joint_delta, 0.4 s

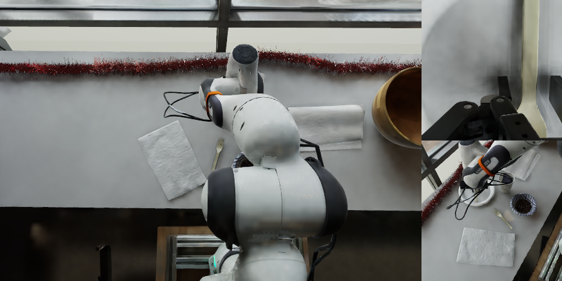R joints -3 32 2 -112 -3 145 57, 616 -13 17, 0 0 -100, 82 57 0, 36. Camera 265 83 940, 19 0 -98, -1 -100 0

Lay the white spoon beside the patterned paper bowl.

R497496504495501500501496
